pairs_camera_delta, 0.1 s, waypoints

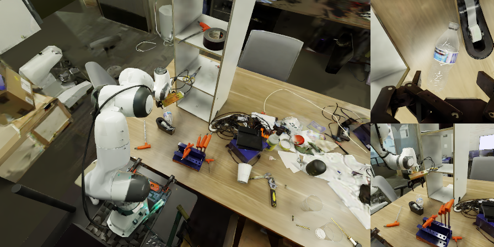R -123 -127 1350, 3 47 88, -85 47 -22, 83. Camera 1236, 1 -55 -83

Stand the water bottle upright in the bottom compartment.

position x=-6 y=+27 z=+60 rotation rx=+3.3 ry=+0.7 rz=+12.5
